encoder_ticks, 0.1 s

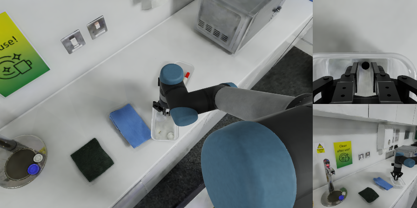R joints -203 -71 122 -142 -90 18, 499 -64 27, 1 0 -100, -66 -75 0, 16. Camera 229 211 832, 37 -29 -88, -63 -78 -1
-260,1243,3439,436,1026,2255,16

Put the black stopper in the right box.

-260,1246,3438,436,1026,2257,16
